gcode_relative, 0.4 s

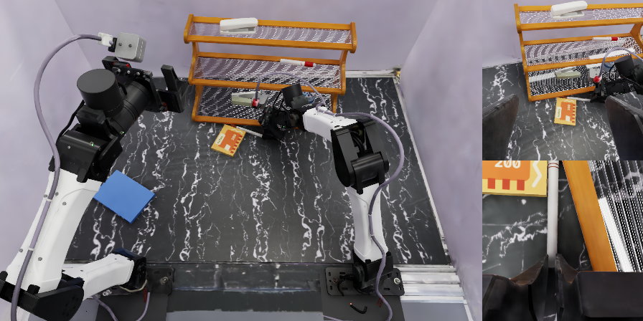R 472 -54 19, 28 68 -67, 92 -39 -1, 9. L 324 176 428, 93 -34 -11, -33 -94 12, 92. Camera -189 4 946, 52 2 -86, 1 -100 -2

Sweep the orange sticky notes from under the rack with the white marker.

T1 G91 G1 X-7.8 Y9.2 Z1.5 A0.2 B0.2 C6.6 S0.0
